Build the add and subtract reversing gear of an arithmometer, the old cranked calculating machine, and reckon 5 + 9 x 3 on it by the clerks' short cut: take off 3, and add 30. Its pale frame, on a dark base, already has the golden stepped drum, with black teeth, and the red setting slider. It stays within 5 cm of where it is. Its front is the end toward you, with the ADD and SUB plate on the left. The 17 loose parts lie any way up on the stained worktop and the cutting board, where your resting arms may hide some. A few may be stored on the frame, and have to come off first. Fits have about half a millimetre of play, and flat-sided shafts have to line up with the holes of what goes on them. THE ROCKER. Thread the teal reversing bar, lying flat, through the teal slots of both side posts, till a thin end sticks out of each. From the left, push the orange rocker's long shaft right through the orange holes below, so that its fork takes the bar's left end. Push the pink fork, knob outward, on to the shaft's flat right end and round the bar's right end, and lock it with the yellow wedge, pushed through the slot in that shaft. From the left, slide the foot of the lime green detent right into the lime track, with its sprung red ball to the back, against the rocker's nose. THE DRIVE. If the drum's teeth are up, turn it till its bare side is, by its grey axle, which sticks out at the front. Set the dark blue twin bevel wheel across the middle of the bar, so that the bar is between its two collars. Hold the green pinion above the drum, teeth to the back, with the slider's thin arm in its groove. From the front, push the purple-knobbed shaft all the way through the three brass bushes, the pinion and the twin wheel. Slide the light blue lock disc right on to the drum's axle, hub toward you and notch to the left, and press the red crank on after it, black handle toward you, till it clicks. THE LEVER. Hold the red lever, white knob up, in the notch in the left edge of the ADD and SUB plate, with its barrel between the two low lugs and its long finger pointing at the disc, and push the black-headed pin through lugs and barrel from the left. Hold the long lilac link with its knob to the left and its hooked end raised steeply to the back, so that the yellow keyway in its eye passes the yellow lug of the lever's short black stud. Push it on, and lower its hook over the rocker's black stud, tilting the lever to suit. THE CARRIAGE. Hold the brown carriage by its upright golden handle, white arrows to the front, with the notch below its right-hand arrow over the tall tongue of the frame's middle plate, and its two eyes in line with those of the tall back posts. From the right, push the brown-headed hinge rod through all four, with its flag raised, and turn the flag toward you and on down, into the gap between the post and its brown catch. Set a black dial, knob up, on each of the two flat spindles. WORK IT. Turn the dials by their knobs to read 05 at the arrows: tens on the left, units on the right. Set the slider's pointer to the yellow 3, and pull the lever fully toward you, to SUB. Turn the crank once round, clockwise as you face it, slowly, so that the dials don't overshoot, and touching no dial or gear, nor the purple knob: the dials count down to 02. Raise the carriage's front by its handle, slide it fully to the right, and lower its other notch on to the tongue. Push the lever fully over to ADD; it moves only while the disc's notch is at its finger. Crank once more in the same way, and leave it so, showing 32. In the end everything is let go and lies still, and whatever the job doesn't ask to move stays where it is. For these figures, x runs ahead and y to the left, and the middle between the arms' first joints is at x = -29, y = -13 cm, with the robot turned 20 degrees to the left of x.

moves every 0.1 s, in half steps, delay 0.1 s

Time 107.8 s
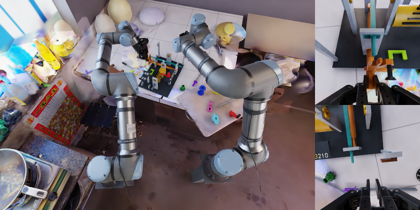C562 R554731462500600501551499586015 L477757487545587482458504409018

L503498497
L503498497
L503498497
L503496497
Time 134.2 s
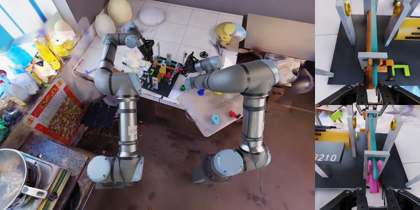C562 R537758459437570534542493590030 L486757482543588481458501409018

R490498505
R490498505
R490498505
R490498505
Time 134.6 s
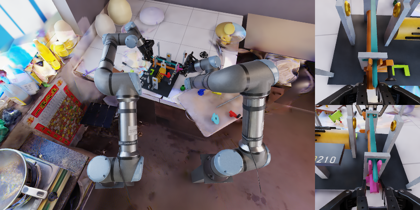C562 R536758459437570534542493590030 L486757482543588481458501409018

R490498505
R492498503
R493498502
R496498502
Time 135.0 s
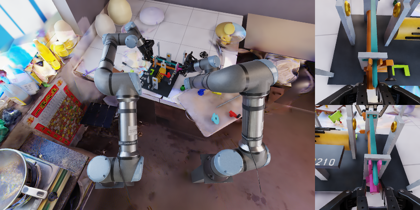C562 R535758459437570534542493590030 L486757482543588481458501409018

R496498502
R496498502
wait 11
R497498500500500500514
R497498500500500500509
R505490497500500500509
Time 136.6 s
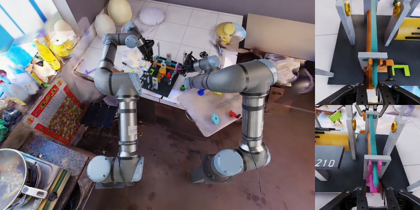C562 R535758460437570534542493590030 L486757482543588481458501409018

R512482492500500500509
R521474489500500500509
R533474484
R530480484
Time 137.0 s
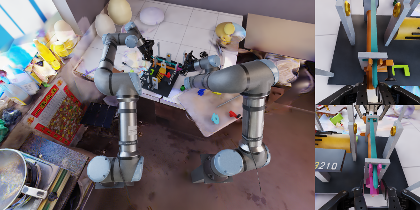C562 R535755459437569535542493591039 L486757482543588481458501409018

R529478486
R527476484
R530472484
R530470484
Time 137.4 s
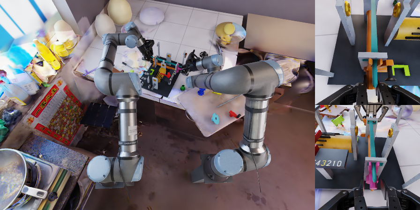C562 R538752458437569535542493591039 L486757482543588481458501409018

R525466487
R519462490
R514460494
R511458494
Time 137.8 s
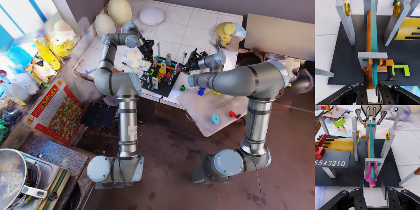C562 R540747456437569535542493591039 L486757482543588481458501409018

R510458495
R508458497
R507456498
R507456498
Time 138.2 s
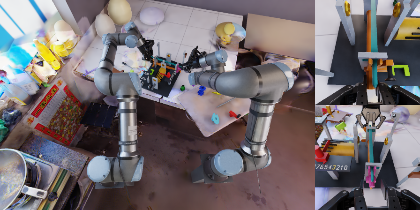C562 R541741456437569535542493591039 L486757482543588481458501409018

R506454500
R506462500
R506472500
R506484500
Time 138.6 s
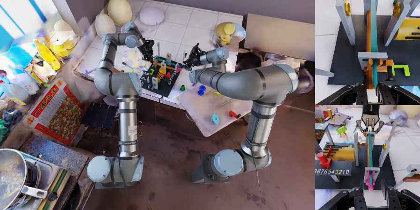C562 R541736456437569535542493591039 L486757482543588481458501409018

R507494498
R507500498
R507502498
R506504500
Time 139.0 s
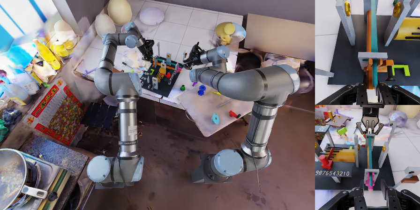C562 R541734456437569535542493591039 L486757482543588481458501409018

R506504500
R503504500
hold
hold
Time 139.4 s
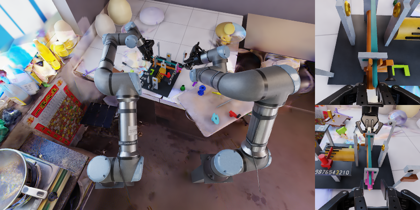C562 R542734456437570535542493590039 L486757482543588481458501409018

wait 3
R511506497498502496500
R547524483495504482500
R601550459487506464500
R661576424478504443500
R717594382470500425500
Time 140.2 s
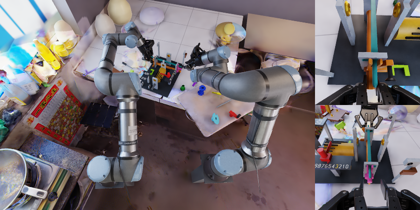C562 R547737454443575534543493590039 L486757482543588481458501409018

R684576396474498436500
R710576360468494431500
R721566332462488429500
R677550360468490442500
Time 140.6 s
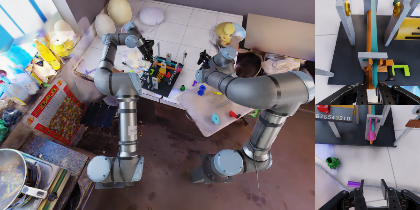C562 R570748441466591524541491591039 L486757482543588481458501409018

R683540342464484441500
R666528346463484448500
R639518367468484458500
R600510402476488470500
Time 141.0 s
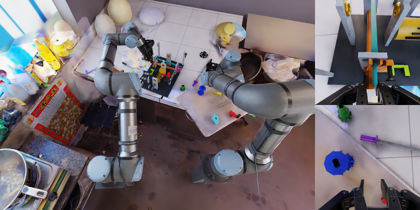C562 R593753422489599509534496594039 L486757482543588481458501409018

R560504438485492481500
R532502467492496491500
R515500484497498495500
R507500493
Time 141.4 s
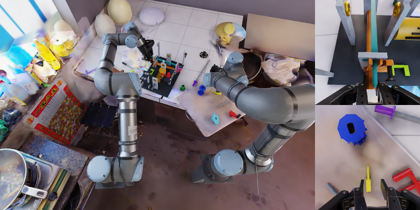C562 R602754413499600500530500595039 L486757482543588481458501409018

R504500496
hold
hold
hold
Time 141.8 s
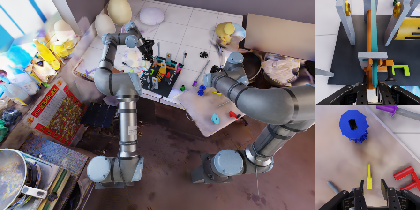C562 R603754412500600500530500595039 L486757482543588481458501409018

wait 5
R500510503
R500522503
R500534503
R501542501499498501500
R501542501
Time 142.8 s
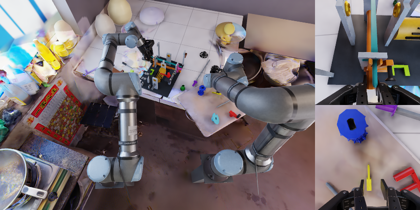C562 R602756413500600500530500595039 L486757482543588481458501409018

R501540501
R501536501
R503530500
R503520503
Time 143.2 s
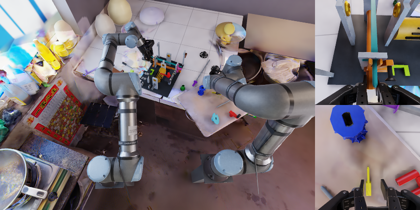C562 R602760413499600500529500596039 L486757482543588481458501409018

R504512504
R503506505
R505502507
R503498508
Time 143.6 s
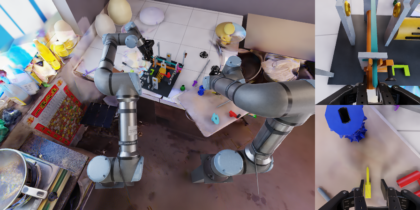C562 R603762414499600500529500596039 L486757482543588481458501409018

R503496508
R503496508
R505496510
R505496510
